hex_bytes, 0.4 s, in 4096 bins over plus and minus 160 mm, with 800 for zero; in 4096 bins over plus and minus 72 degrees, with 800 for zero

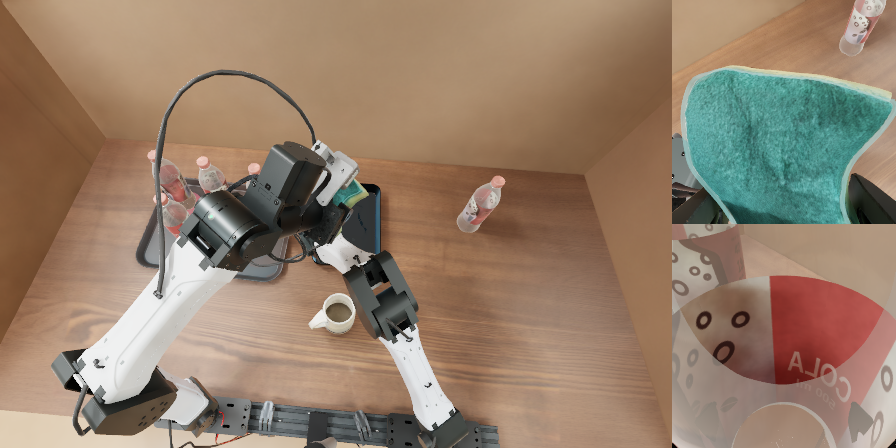R -181 796 509, -75 29 59, 62 1 78, 62. L 7 511 317, 47 68 55, 76 0 -65, 58. Camera 895, 2 88 48, 100 -2 0

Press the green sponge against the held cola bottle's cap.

8158007F480080080000A800800800800800800B17
